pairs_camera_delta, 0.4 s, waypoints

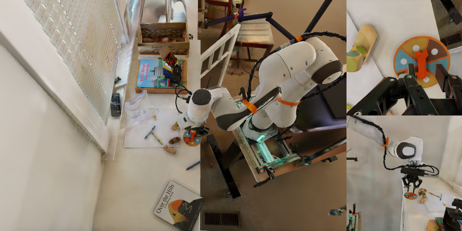R 102 89 1117, 0 45 89, 92 34 -18, 35. Camera 1080, 0 -46 -89

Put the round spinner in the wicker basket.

position x=-1 y=+16 z=+24 rotation rx=-0.2 ry=+0.1 rz=-0.6 grip=-1
